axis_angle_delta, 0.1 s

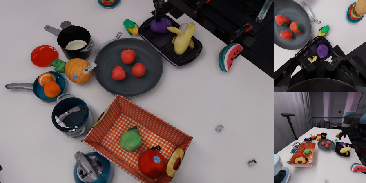R 410 -116 128, 0 0 -100, -64 -77 0, 85. Camera 884 314 753, -29 -34 -89, -75 66 0

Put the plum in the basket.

position: -2.4 0.2 0.1; rotation: -0.03 -0.03 1.00 1.8; gripper: 8.5
